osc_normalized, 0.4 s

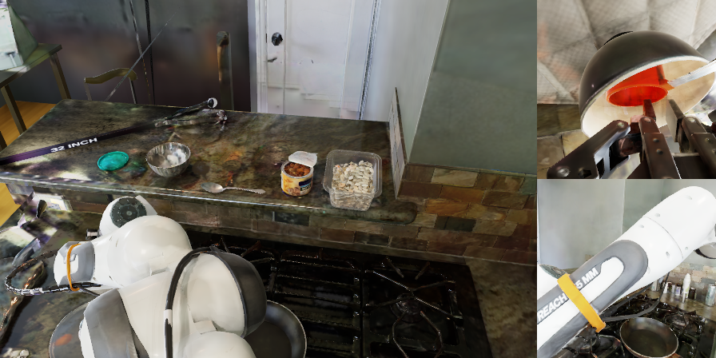R 637 547 76, 43 50 -75, -41 85 33, 17. Camera -46 -3 882, 78 14 -61, 18 -98 0

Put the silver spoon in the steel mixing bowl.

[-0.074, -0.151, 0.216, -0.027, -0.006, 0.038, 0.41]
